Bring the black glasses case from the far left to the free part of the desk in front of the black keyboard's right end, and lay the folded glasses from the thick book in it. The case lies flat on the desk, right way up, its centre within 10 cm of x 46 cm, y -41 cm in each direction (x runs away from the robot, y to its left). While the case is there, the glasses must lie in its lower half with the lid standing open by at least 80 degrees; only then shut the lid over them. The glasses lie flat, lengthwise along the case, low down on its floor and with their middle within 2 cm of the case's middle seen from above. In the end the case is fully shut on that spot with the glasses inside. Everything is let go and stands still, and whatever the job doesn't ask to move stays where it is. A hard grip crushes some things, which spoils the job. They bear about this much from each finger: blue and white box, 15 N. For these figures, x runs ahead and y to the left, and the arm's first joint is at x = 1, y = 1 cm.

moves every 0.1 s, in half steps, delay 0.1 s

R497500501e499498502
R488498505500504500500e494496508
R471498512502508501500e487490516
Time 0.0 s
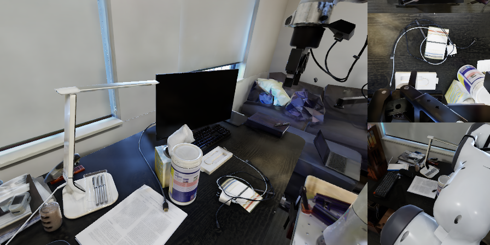C528 R587542390497599489434490426088e660479301

R450496519502514501500e478484529
R426494527502520501500e467476544
R403492532502524501500e454470555
R381490536502530501500e440466566
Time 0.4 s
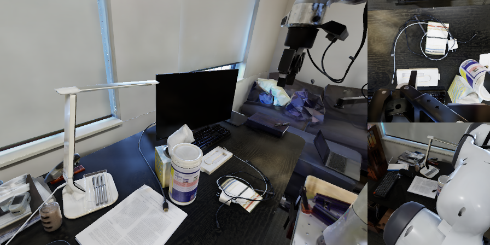C528 R582543392496600491429491430088e658477304

R361492540502534501500e426464575
R343498540502538501500e412464581
R325504537501540503500e400468586
R309512531498544504500e388472589
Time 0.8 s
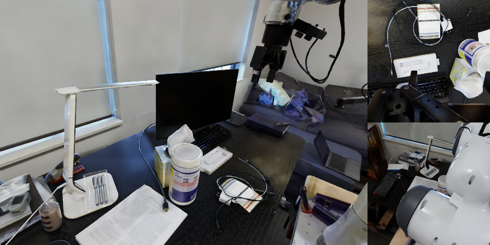C528 R564543397494600494419492442088e650473313

R294520521497546505500e377480588
R282528511497548505500e365488586
R270538498495550506500e356498582
R262548483494552508500e348508575
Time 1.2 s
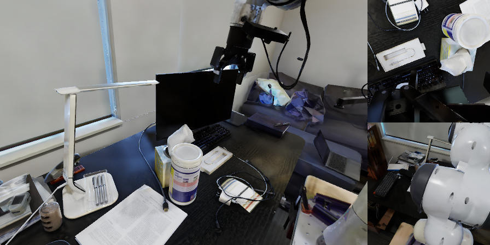C528 R535547398489599497409489461088e635470324

R257560467491552509500e342520568
R255572452488554510500e337532561
R255582434486554511500e335544551
R261592419483554512500e335554542
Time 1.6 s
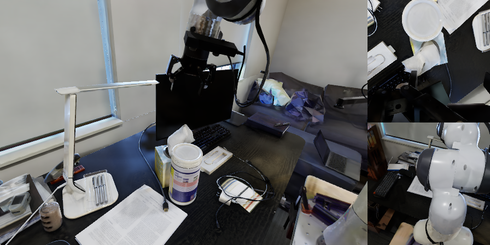C528 R501556392484599498402484486088e615472332

R269600403481554511500e337566530
R280606389480554508500e342576516
R294612380478554507500e347584506
R307614371476552508500e356590497
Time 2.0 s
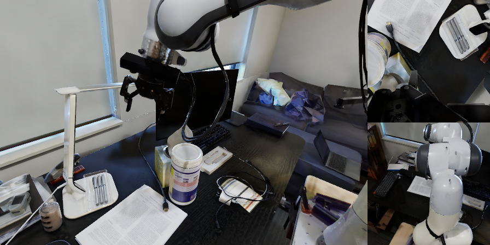C528 R470572375478597495403479513088e594480335

R323618363474552507500e367596489
R341618362474550507500e379598482
R359616362475548505500e391600476
R375610365475546505500e402598473
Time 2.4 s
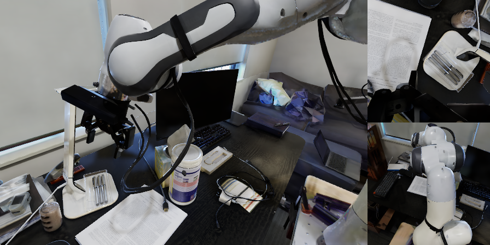C528 R446590354473596490410479538088e576492333

R392604372474544503500e414596470
R408594381476540503500e427592472
R422584393477536502500e438584473
R434572408479532503500e449576477
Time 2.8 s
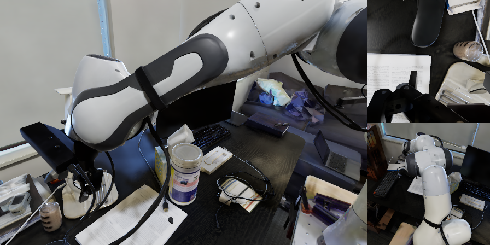C528 R434606333470594486420483558088e564503329

R447560424483526503500e459566479
R456544442486522502500e468552484
R466528460488516501500e479540489
R473512478492510503500e485526495
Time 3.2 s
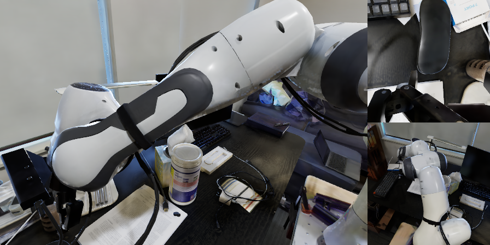C528 R428616322468593483427487568088e559511325

R479500489495506502500
R483496494495504502500
R487496495495504502500
R489498495495504502500
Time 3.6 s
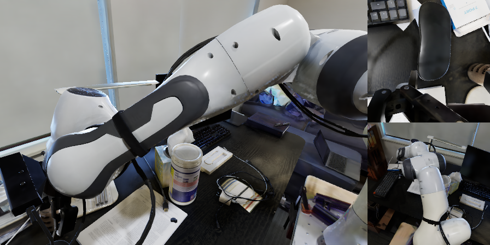C528 R427617321467593483429488569088e558513325

R489500495496504500500
R491500495
R493500496
R497500496
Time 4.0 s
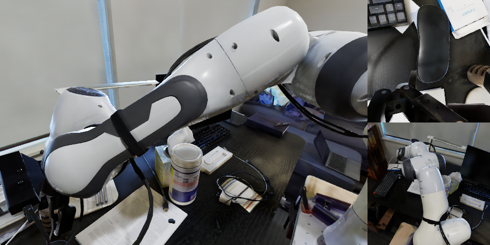C528 R425617320466592482430488570088e558514325

hold
hold
hold
R504500500
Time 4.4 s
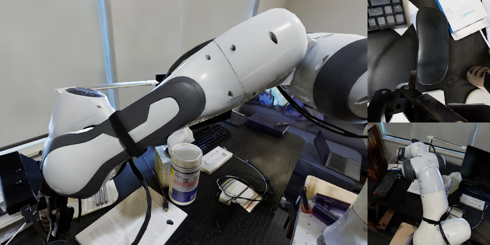C528 R425617320466592482430488571088e557515325

hold
hold
hold
hold
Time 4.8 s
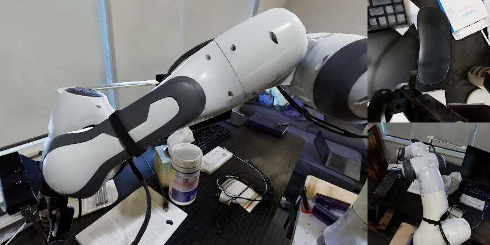C528 R425617320466592481430489571088e557515325

hold
R494526490502500496500
R486552479504498493500
R478574473507498490500
R470592471510498489500
R463602475512498490500
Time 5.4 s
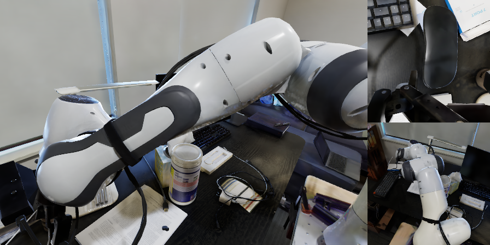C528 R425623316471594480429493570088e555519324

R463592481513498493500
R462584490511498496500
R463572497510500498500
R465560503509500500500
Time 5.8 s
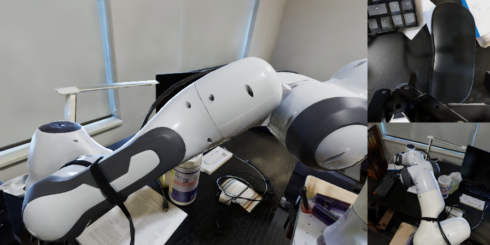C528 R423635312475595482428494569088e551531321

R472540506508500502500
R476534508508500502500
R478528507508500502500
R483526507508500502500
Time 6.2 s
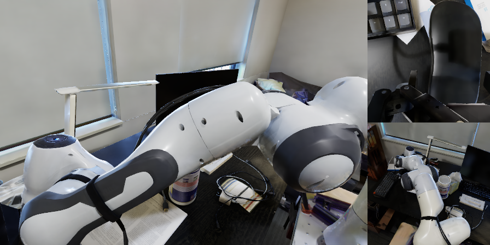C528 R420643311476595483428495570088e549542320

R483526507508498502500
R486526506508498502500
R487526507508500502500
R487526507508500502500
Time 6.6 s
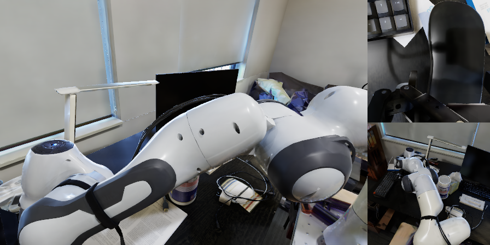C528 R418646310476595483428494569088e549547320

R489522508508500502500
R489516508508500502500
R491510509508500502500
R493506510508500502500
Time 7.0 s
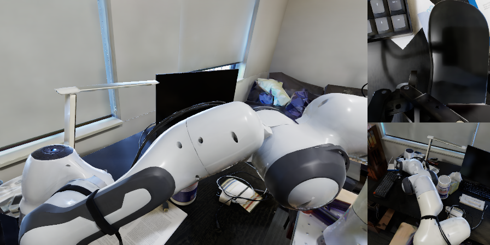C528 R418648310475595483428494569088e548551320

R495504511508500502500
R496504512506500501500
R497504510
R497504505
